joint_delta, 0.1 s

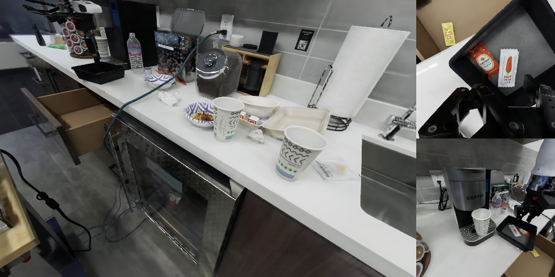R joints -13 15 42 -119 -22 131 67, 534 249 97, 7 -6 -100, 45 89 -2, 54. Camera 191 -675 313, 66 47 -59, 63 -77 9

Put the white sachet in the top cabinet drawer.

R508548496558522463472501
